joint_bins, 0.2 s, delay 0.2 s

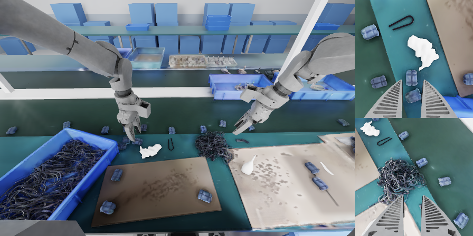R joints 52 -68 -140 -108 59 -39 36, 359 -262 112, 15 31 -94, 90 -44 0, 44. L joints -48 34 146 -99 -42 23 -46, 362 224 66, 0 2 -100, -97 26 0, 48. Base. Camera -108 23 596, 75 -1 -67, -1 -100 0

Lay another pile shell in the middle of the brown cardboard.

128 128 128 128 128 128 128 98 128 129 128 129 128 126 128 103 128 128 128
